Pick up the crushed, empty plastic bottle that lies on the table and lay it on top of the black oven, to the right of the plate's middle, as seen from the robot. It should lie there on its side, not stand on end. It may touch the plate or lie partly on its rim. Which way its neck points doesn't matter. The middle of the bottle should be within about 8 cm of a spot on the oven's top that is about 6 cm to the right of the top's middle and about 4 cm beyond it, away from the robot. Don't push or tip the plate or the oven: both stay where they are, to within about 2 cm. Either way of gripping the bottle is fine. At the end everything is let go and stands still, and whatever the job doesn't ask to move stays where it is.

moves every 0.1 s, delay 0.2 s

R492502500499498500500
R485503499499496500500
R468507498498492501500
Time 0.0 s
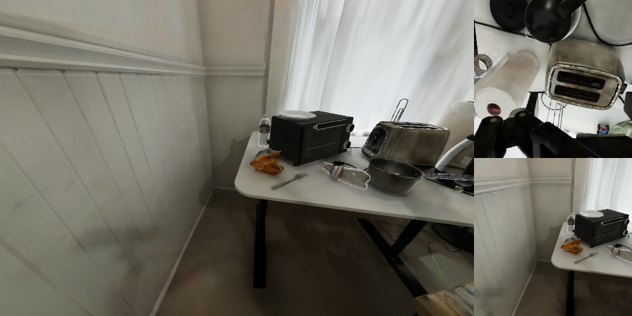C528 R706482380516597518401515505088e668419251

R452511496497489501500
R433517494496486502500
R420521490495484502500
R414524487495483502500
R413526485495483502500
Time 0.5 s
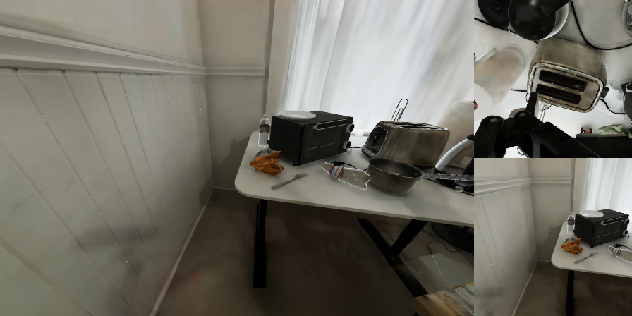C528 R693485381514597517401516495088e668419251

R415529485495484503500
R416531485495485503500
R419535487496485503500
R420539491496485503500
R422545494496485502500
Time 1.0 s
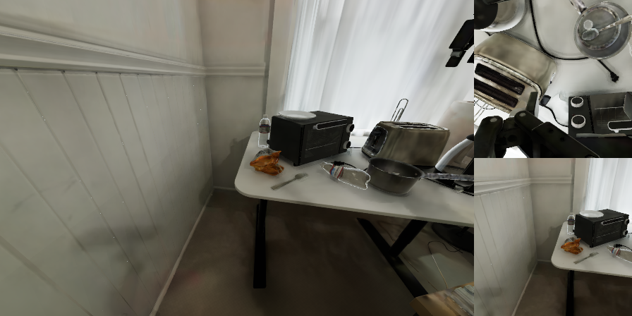C528 R661495378509599513405513471088e669419251

R424550495496486502500
R428556496495486502500
R430560496495486502500
R437566497495486503500
R441570497495485503500
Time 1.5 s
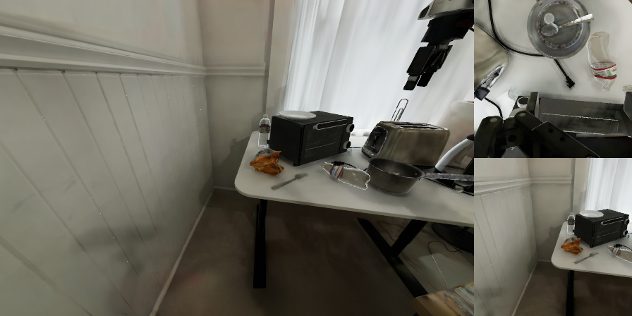C528 R632511375505599509413509451088e668417260

R450576497494485503500
R456580497494484502500
R467578498494485502500
R475574499495486502500
R484563500496489502500
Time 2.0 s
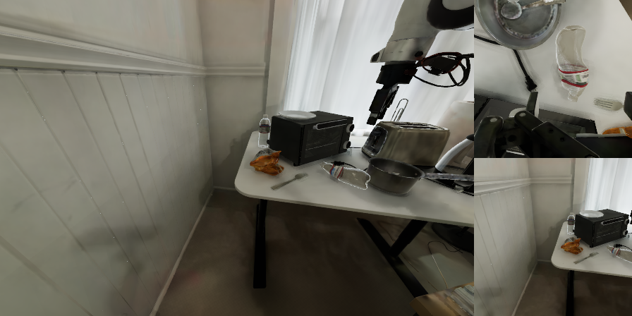C528 R613537374502600504424504436088e662415279

R490553500497491502500
R494537500499494501500
R496525501500496501500
R498512501
R499504501
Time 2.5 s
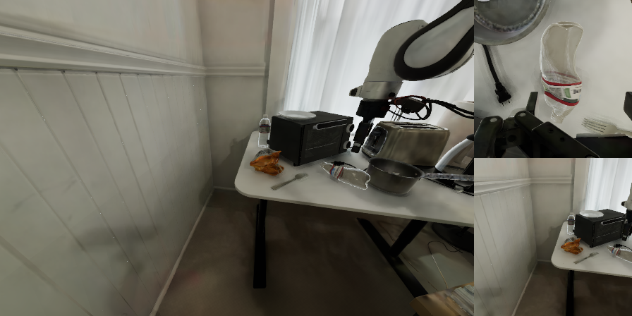C528 R608559374500600499431500428088e655418297

hold
R500498501
R500498501
R501498501
hold
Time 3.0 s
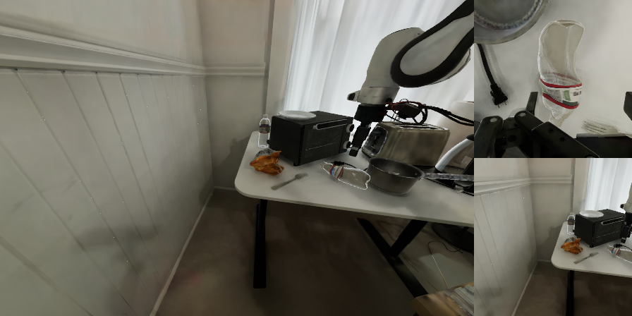C528 R607562374500600499431499427088e654419299

hold
hold
hold
hold
hold
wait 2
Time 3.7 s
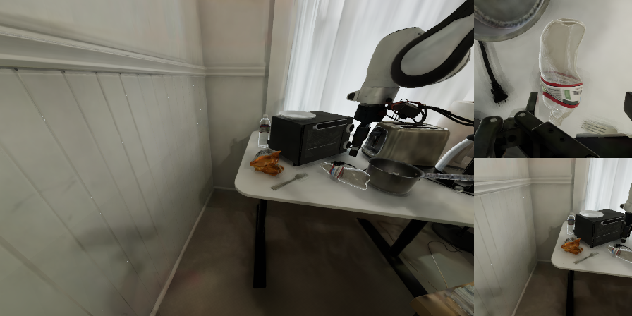C528 R607562374500600500432500426088e654419299

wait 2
R501500498
R501501498
R506511501
R510522503
R511541505
R509558506
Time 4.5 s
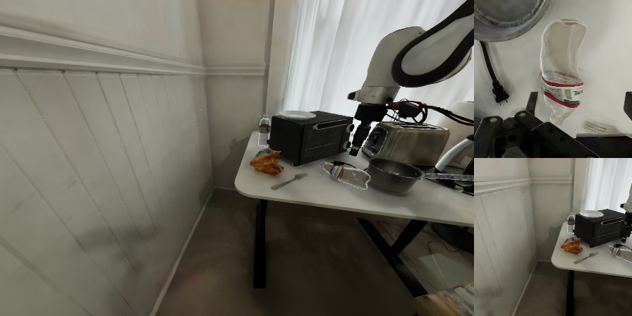C528 R608562374500600500432500426088e653419300

R505565505
R501565504
R498556504
R496545505
R494533507500503500500
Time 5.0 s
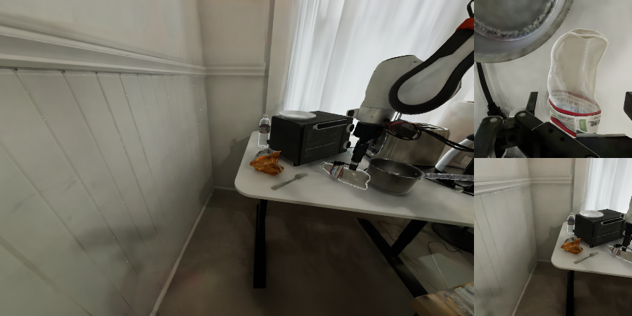C528 R612578374500600501434501425088e650424310

R493524508500503500500
R493516508500503500500
R494511507500503500500
R494508506500504500500
R495508505500504500500
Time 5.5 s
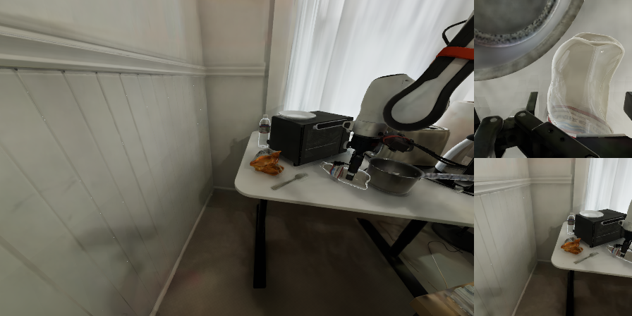C528 R612587374500600500435500424088e647429318

R495508504500503500500
R495508504500503500500
R496507504
R497506503
R499504502
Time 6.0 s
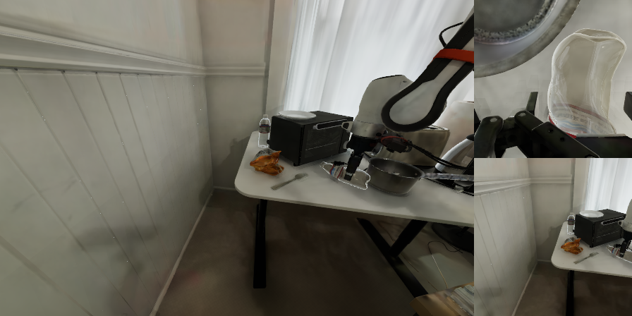C528 R611588375500600500433500425088e647430319

hold
hold
R500498500
R500497499
R501498499
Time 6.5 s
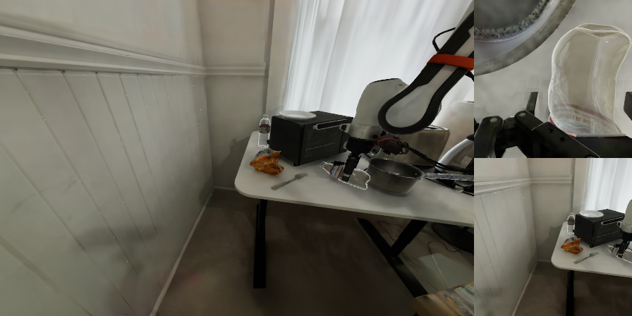C528 R611590376500600500432500426088e646431321

R501498499
R501498499
R501498499
R501498499
R501498499
R501498499500500500460
R501498499500500500460
R501498499500500500460
R501498499500500500460
R501499498500500500460
R501499498499500500460
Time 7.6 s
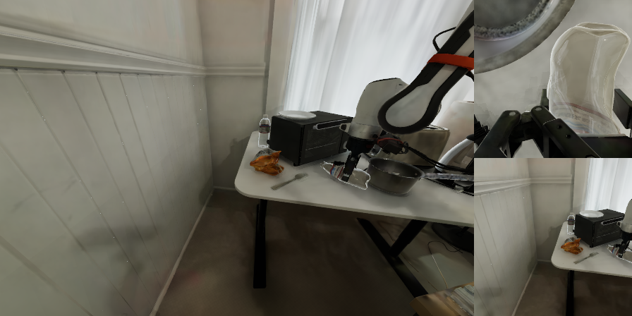C528 R610589376500600500432500426062e646431321

R501500497499500500460
R501500498499500500460
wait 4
R500494499
R499488498
R497474497
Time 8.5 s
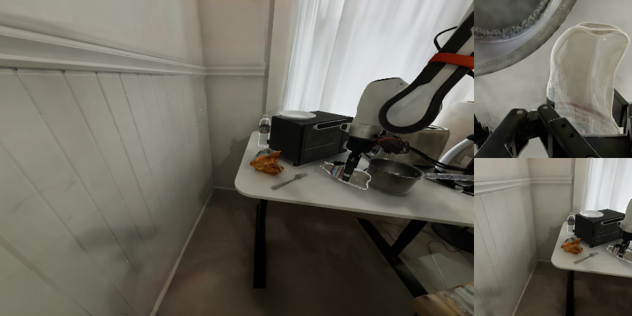C528 R611589376500600500432500426057e646430320

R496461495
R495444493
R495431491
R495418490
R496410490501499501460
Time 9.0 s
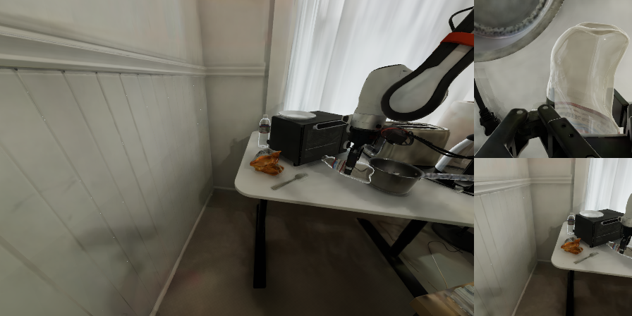C528 R609579375501600499432500427056e649426312

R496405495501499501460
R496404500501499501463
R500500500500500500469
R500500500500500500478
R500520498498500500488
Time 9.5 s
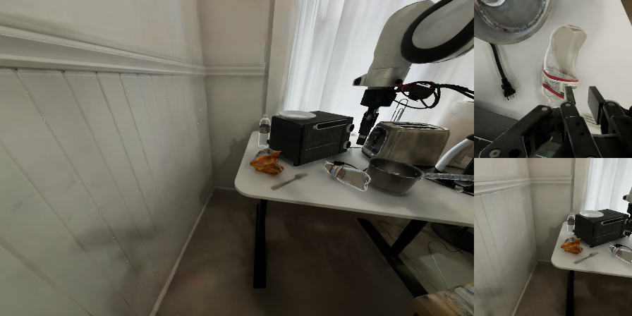C528 R609550373502600499431501427021e657416290

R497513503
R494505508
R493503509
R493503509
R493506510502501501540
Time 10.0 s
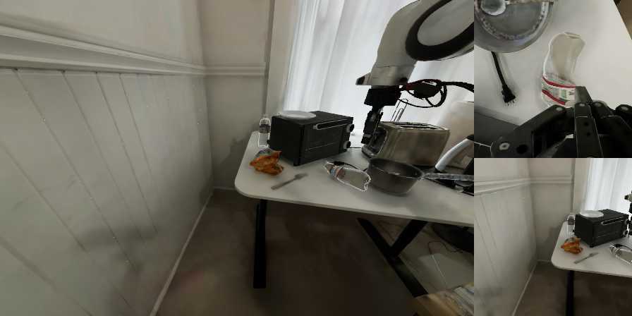C528 R610549371503600498431500428000e658416288

R493510511502502501540
R493518512502504500540
R494525512502506500540
R495535513503507499540
R496544513503508499540
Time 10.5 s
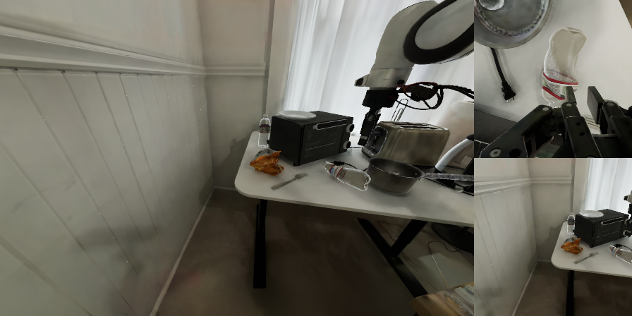C528 R609551372502600500430501429024e657417291

R497553511503508498540
R498560509503508499540
R499564507502507499532
R500565506502506500524
R501560506501504500515
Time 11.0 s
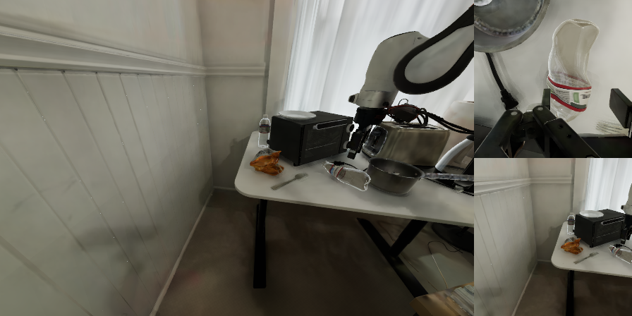C528 R608566375503600503424504435068e653420303

R500555506501503500506
R498544507
R496536508
R496526507
R496520507
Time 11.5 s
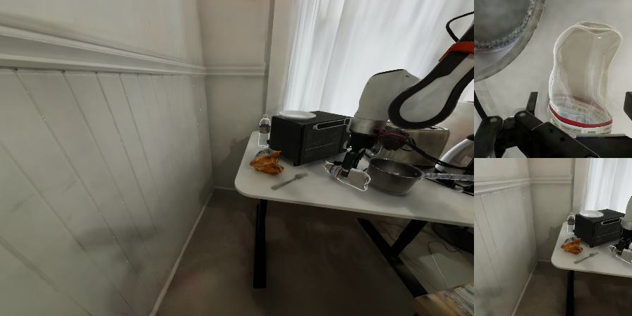C528 R610585375503600503422504438088e648428317

R497513506
R497508506
R498505505
R498504505
R499504504
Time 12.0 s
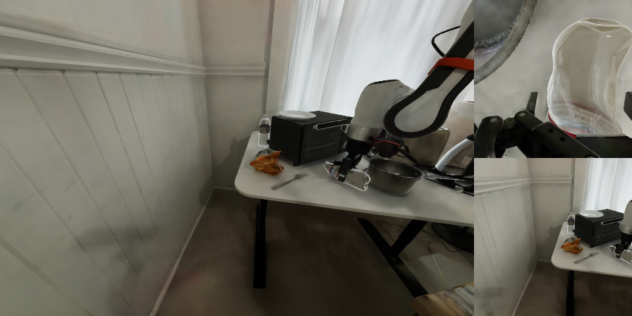C528 R609590376502600503422504438088e646432322

R499504504
R498504503
R498504502
R499503501
hold
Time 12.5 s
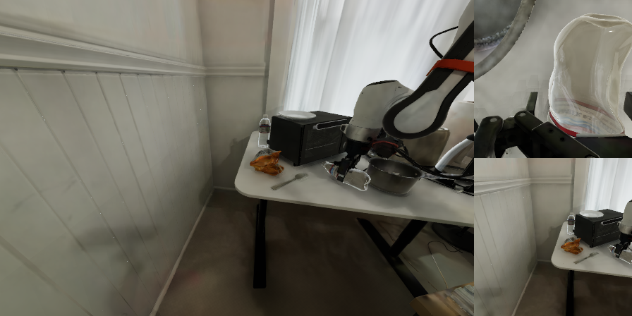C528 R609591377503600504421505438088e645432322

hold
hold
hold
hold
R500499499500499500460
R500499499500499500460
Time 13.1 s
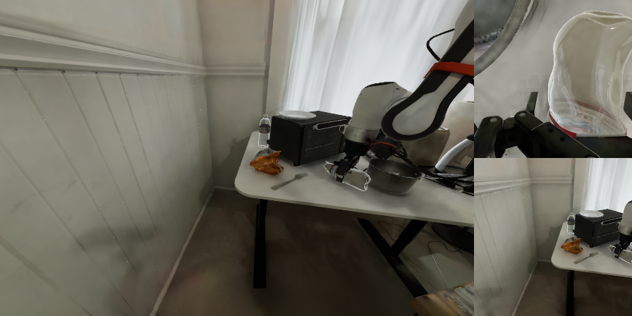C528 R609592377503600504421505439088e644433323

R500499499500500500460
R500499499500500500460
R500499499500500500460
R501499499500500500460
R501499499500500500460
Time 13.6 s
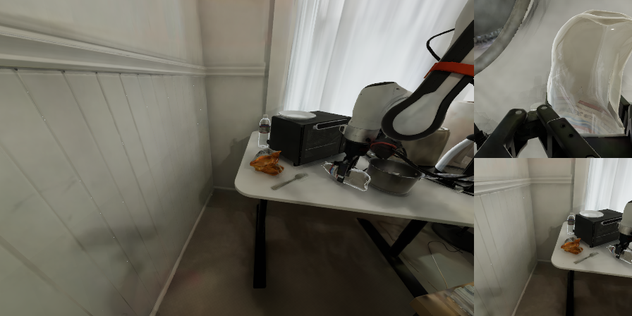C528 R609592377503600505422505438058e644433323

R501499499500500500460
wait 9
R500494498
R500489498
R499477495
R499466492
R499450487
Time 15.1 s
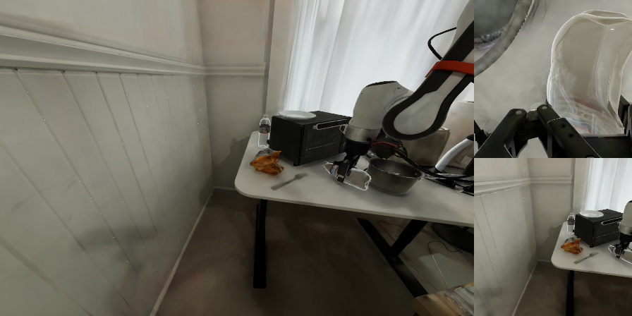C528 R609591377503600505422506438058e645432321

R499437483
R500421482
R501410482
R502403490
R503401497
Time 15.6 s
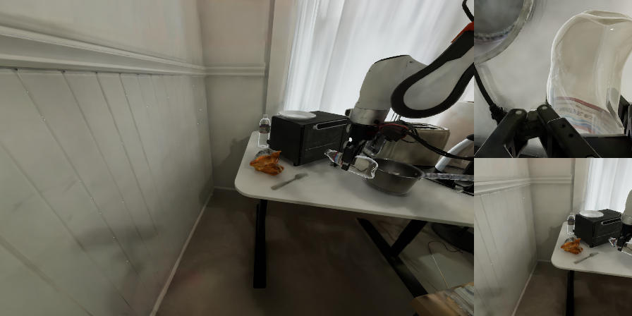C528 R607573375503600505421506439058e650423308

R504408516
R503415533
R501432556497499501490
R501448572496501501490
R500467585495502502490
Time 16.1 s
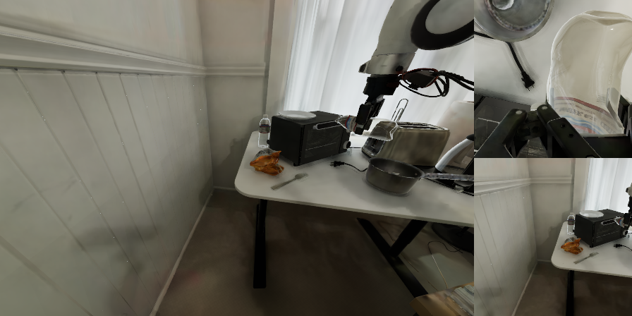C528 R609539379505600508420509440058e659416286

R498482594495504502490
R497496600495505501490
R496505603495505501490
R496511605495505501490
R496515607495505500490
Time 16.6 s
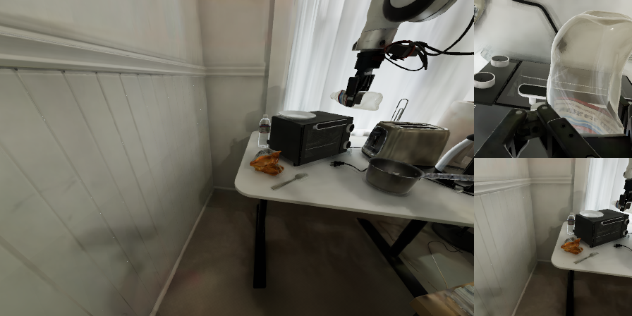C528 R612523406504600508416508446058e657419298

R497518600496505500490
R496520594496504500490
R495521579496503500490
R495521568496502500490
R495519552497500500490
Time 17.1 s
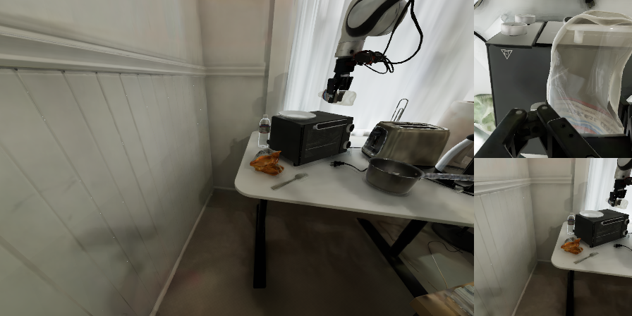C528 R614525438505600506411507454058e651432323

R495517540
R495514526498498501490
R496512517498498501490
R497510510497497501490
R498509506497497500490
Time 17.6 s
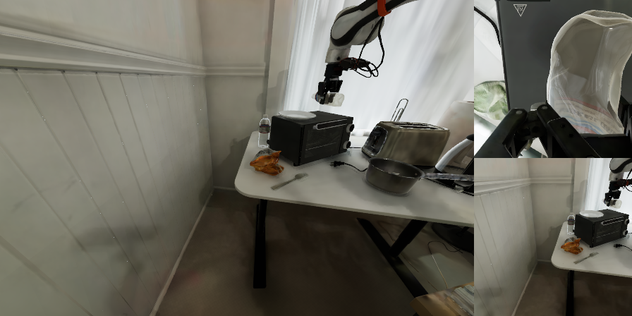C528 R614528453505600506410507457058e648445337

R498510504497497500490
R498511504497497500490
R497511504498497501490
R497508503
R498504502
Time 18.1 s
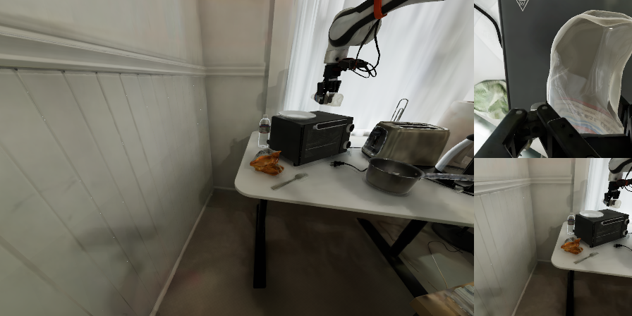C528 R613529455505600504411507456058e647447339

hold
R498497499
R498496498
R498498497
R499499497
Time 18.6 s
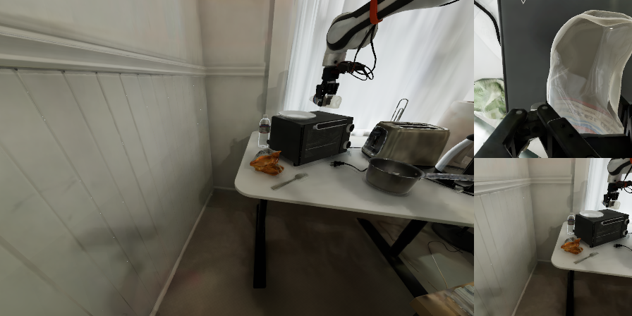C528 R613530456505600504411506454057e647450340

R500500497
R500500497
R501500497
R501500497
R501500497
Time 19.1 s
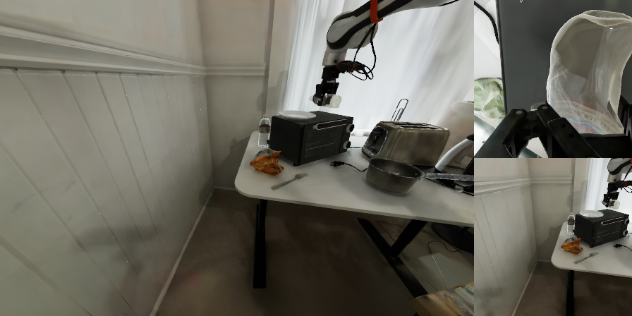C528 R613530456504600504411505454057e647450340

R501506497
R501512497
R501519498
R500523500
R500523502
R499523504
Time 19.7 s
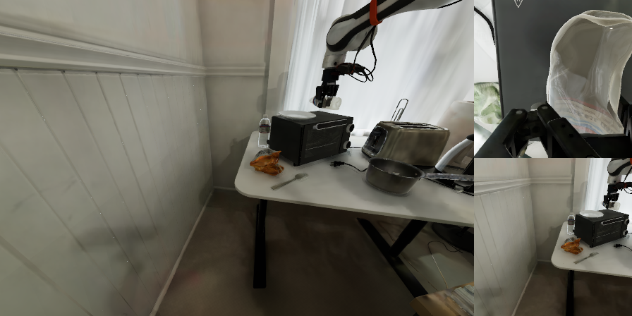C528 R613533455504600502411505454057e647450340

R499518505
R499515506
R499510506
R499507507
R499505507
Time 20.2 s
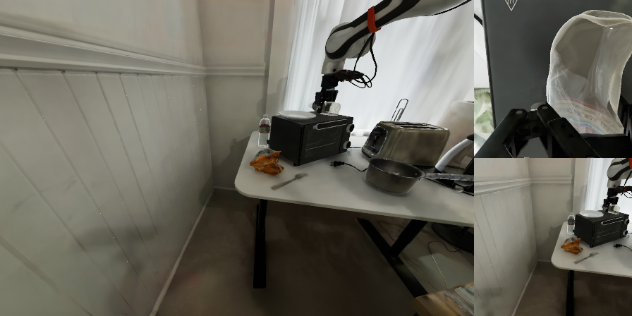C528 R613539453504600501411504454057e647450341

R499504507
R499504507
R498504507
R499504506
R499504504
R500502503
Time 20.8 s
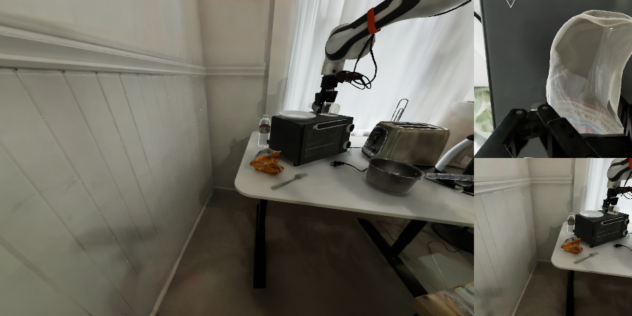C528 R613540454504600503411505454057e647450341

R500501502
hold
R501501501500501499531
R501500501500501499531
R501500501500501499531
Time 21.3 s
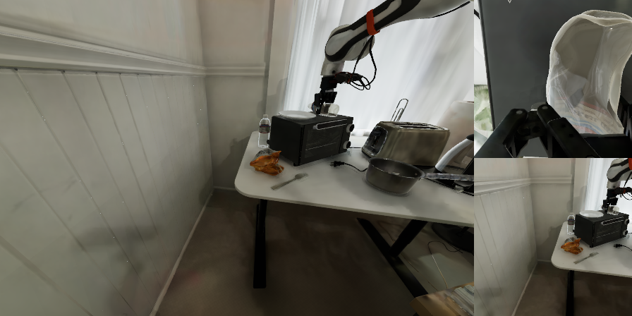C528 R613540455504600503411505454057e647451341

R500499501500501499524
R500494501500501499515
R499490501500501499506
R499479501
R499469499
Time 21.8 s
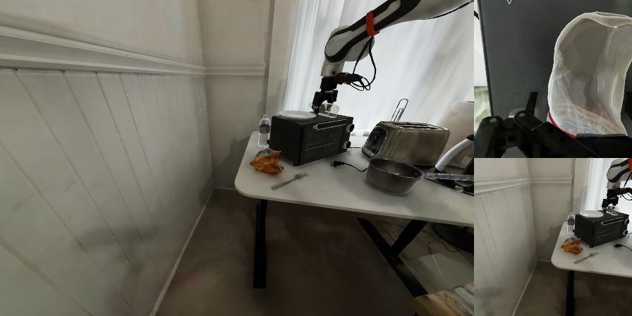C528 R613541455504600503411505455088e647451341

R498453496
R498441494
R498436492
R498437491
R498449491
